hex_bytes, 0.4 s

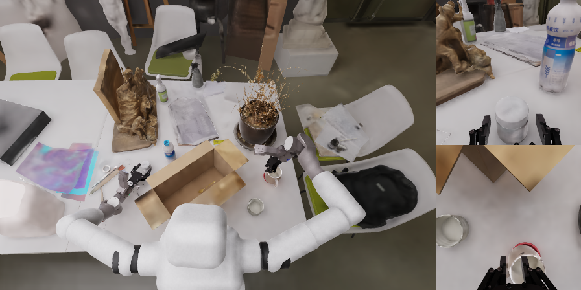R 268 1121 541, -30 95 3, 14 2 99, 21. L -407 1263 604, 42 17 89, 90 0 -43, 66. Camera 1305, 1 86 52, 100 -1 0

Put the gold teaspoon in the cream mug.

C6876E6C47E17495F6B1392B80E6958047FA8060F6
